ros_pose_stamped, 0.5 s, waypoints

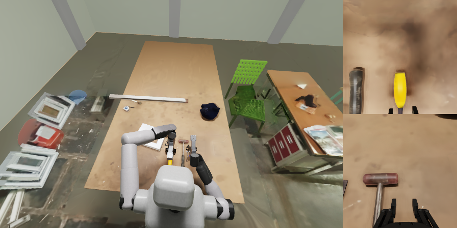R 472 -123 79, 71 0 -70, 0 -100 0, 29. L 379 49 77, -26 0 -97, 0 100 0, 36. Camera -84 29 1221, 62 3 -79, 8 -100 2
right_pose: {position: {x: 0.4721, y: -0.1226, z: 0.0789}, orientation: {x: -0.923, y: 0.000, z: -0.386, w: 0.002}}
right_gripper: {position: 0.0290}
left_pose: {position: {x: 0.3792, y: 0.0491, z: 0.0775}, orientation: {x: 0.000, y: -0.991, z: -0.002, w: 0.132}}
left_gripper: {position: 0.0360}

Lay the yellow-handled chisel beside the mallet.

right_pose: {position: {x: 0.4721, y: -0.1224, z: 0.0786}, orientation: {x: -0.923, y: -0.001, z: -0.385, w: 0.002}}
right_gripper: {position: 0.0296}
left_pose: {position: {x: 0.3834, y: 0.0489, z: 0.0973}, orientation: {x: 0.000, y: -0.992, z: 0.000, w: 0.128}}
left_gripper: {position: 0.0368}
